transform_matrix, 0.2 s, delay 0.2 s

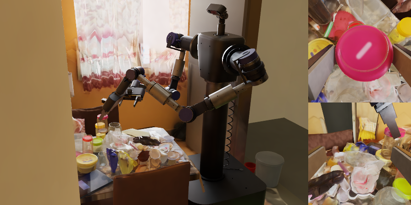R 524 -46 272, 46 86 -20, 88 -47 0, 81. L 686 44 255, 44 -35 -83, -62 -79 1, 60. Camera 978 1677 932, -32 -88 -34, -94 34 0
right matrix: 0.091 0.882 0.462 0.524 0.180 -0.471 0.864 -0.046 0.980 0.005 -0.201 0.272; gripper: 0.081
left matrix: 0.651 -0.618 0.440 0.686 -0.507 -0.786 -0.354 0.044 0.565 0.008 -0.825 0.255; gripper: 0.060

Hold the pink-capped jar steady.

right matrix: 0.089 0.882 0.463 0.524 0.180 -0.471 0.863 -0.046 0.980 0.006 -0.201 0.272; gripper: 0.080
left matrix: 0.651 -0.619 0.439 0.572 -0.510 -0.785 -0.351 0.026 0.562 0.005 -0.827 0.266; gripper: 0.054
